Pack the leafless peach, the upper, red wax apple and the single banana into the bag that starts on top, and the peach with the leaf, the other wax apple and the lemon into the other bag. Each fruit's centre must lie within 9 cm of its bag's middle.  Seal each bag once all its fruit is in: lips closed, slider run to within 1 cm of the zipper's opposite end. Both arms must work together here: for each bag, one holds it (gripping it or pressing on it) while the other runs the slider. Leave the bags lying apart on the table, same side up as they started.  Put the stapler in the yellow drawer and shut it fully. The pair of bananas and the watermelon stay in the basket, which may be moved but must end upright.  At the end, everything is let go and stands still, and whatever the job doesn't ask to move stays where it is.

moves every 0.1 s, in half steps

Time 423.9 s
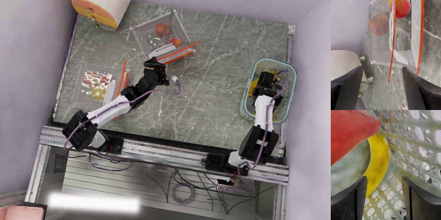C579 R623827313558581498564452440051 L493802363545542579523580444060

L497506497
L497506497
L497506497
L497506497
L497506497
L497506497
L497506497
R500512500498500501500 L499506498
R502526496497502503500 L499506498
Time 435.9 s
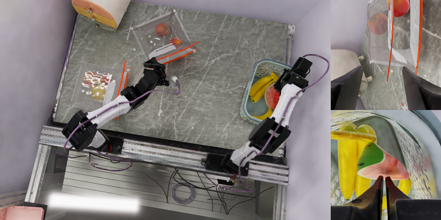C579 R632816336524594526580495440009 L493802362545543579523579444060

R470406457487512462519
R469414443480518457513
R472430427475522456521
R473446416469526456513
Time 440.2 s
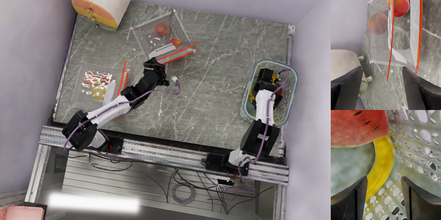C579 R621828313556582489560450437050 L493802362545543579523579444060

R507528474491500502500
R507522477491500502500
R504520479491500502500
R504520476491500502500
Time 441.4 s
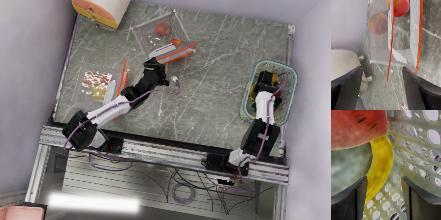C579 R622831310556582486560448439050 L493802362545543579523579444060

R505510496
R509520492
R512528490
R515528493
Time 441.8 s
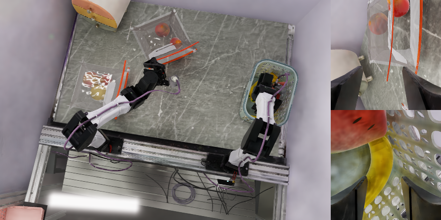C579 R623834308556581485559448439050 L493802362545543579523579444060

R512522498
R509522498
R506522495
R506518495
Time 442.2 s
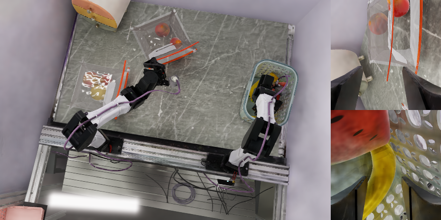C579 R625837308557581486559448438050 L493802362545543579523579444060

R503516495
R503518495
R503516495
R502512496
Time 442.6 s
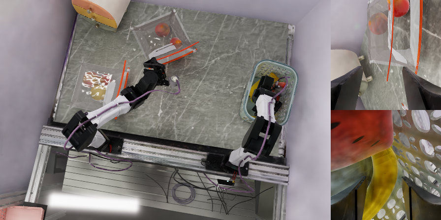C579 R625839308557581486559448439051 L493802362545543579523579444060

R502506499
R500506497
R500506497
R500506497
R500506497
R500506497
R500506497
R499506498
R499506498
R499506498
R499506498
R499506498
R499508498498500501492
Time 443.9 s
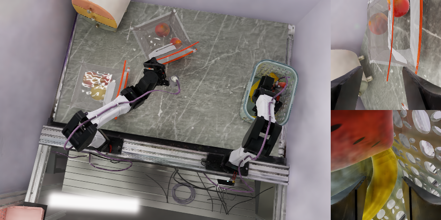C579 R625839308557581486560448439050 L493802362545543579523579444060

R499508498498500501492
R497508497498500501482
R496506495497500503482
R496504495497500503482
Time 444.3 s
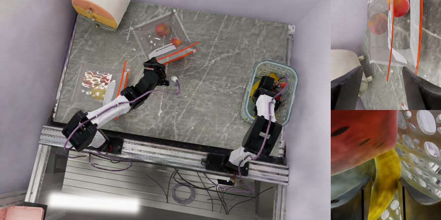C579 R626839308557581487559448438037 L493802362545543579523579444060

R493502495497500503482
R493502495497500503482
R492502496498500504491
R492502496498498504491
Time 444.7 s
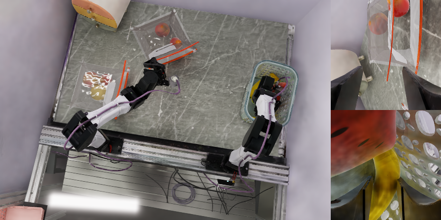C579 R626839308558581486559447438035 L493802362545543579523579444060

R493502498498498504491
R493502498
R493502498
R493502498
R493502498
R495502497
R495502497
R495502497
R495502497
R496502498
R496500498
R496500498
R497500497
R497500497
R497500497
R496500498
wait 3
R494494499499498511490 L500516513500496500500
R490490503498494520490 L499530524501494502500
R486484509499492527490 L499544534503492500495
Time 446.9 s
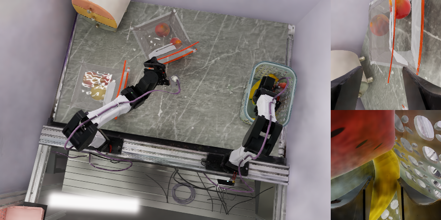C579 R626839307554583485561449440035 L494803363545541579524580445059

R483478517503488529490 L494562541500488503495
R488470523509486524490 L486562543500490503494
R492462525511484517490 L483554542500490503500
R496450529516482510490 L480544542501494502495
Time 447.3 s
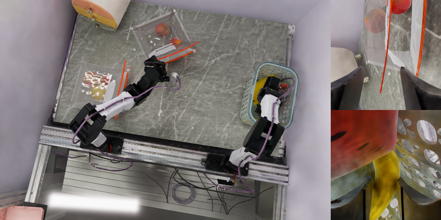C579 R624838306545588485568456441034 L492810369540542581527580446053

R498438535521482506490 L482540541
R507422541525482503490 L487534529
R520408546527484498490 L494528515
R527388553531490493490 L502520506
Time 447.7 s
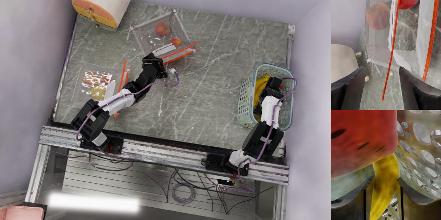C579 R620835305534594489577466446034 L490812373539540583529580448050

R531372557534496491490 L504520502
R530360556535500489490 L501522502498504504500
R525354547532504489490 L500522500497502505500
R522354539533506486490 L497516500498502504491
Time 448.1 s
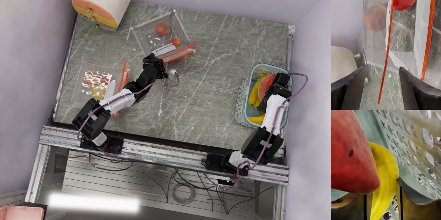C579 R619822308528596494579474445032 L491814373540541582527580447049

R522354536534508485490 L497508500500500503491
R521374532532508482490 L497502500500500500482
R521372532533510481490 L498500501500500500482
R522378534534512478490 L498498501500500500482
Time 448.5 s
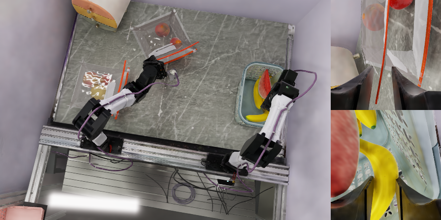C579 R617809308524597498579479443032 L490815373540542582526580446026

R525378534535514477490 L500498500500500500482
R525384534535514474490 L500498500500500500484
R527396533535512474490 L502498499500500500487
R528406531533512473490 L502498499500500500491
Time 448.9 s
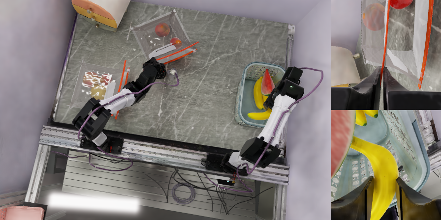C579 R617799308525597501578481440032 L490815374540542582526580446004

R528414531533510473490 L502498499500500500495
R528418531533510473490
R528424531530510473490
R529424533531510472490
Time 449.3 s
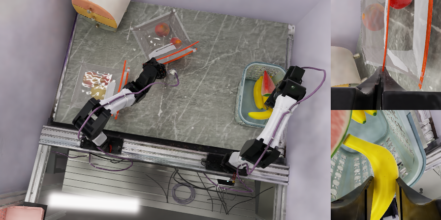C579 R616795308525597502577481439032 L490815374540542582526580446002

R529424533531510472490
R529426533531508472490
R529430533530508473490
R531436532530508473490
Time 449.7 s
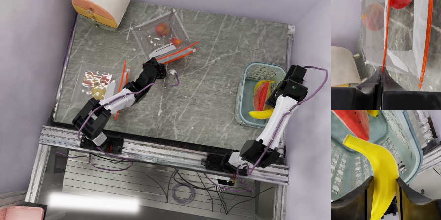C579 R616792308526597503576482438032 L490815374540542582526580446002

R531442532528508474490
R531446532528506474490
R531446532528506474490
R532446533527506473490
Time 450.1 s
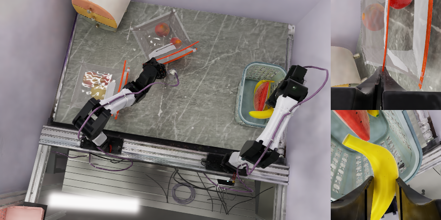C579 R616791309526596505576482437032 L490815374540542582526580446002

R531450532525506474490
R527462527521506478490
R519480520513504484490
R513496515506502492490
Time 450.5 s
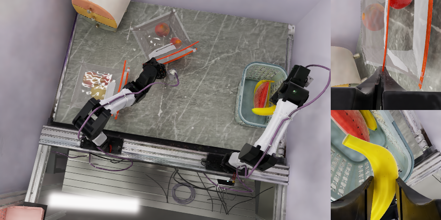C579 R620785311536593513572482433032 L490815374540542582526580446002

R507502512
R504504507
R500506503
R498506501
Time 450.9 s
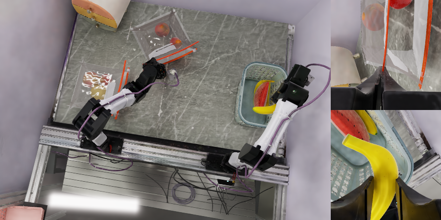C579 R620785312537592514571482432031 L490815373539542582526580446002

R498506501
R497506500
R497506500
R497506500
R499506498
R499506498
R499506498
R499504498
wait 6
R461482522510474490490
R424462546521448478490
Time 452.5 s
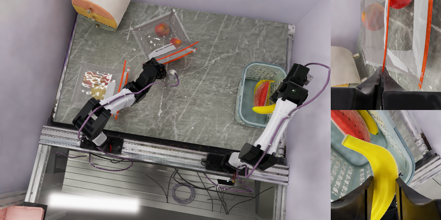C579 R618785314537592516574481436031 L490815373539542582526580446002

R391442566532426469490 L496488508493500495499
R388422571544420462490 L493478516485500491499
R396418575548420458490 L489468522480500488499
R399430582549418455490 L485460525477500485499
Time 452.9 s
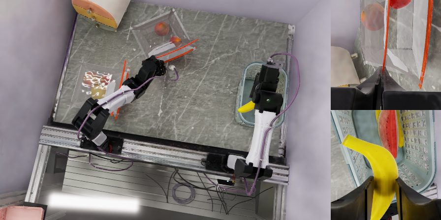C579 R597777323534581548593479470031 L489812376540546579528576442002

R403446587547420456490 L485462520476502486499
R407454589547424456490 L488464517475502485499
R408454590551426458490 L491468515473504486499
R403452592555424460490 L490470513472504484499
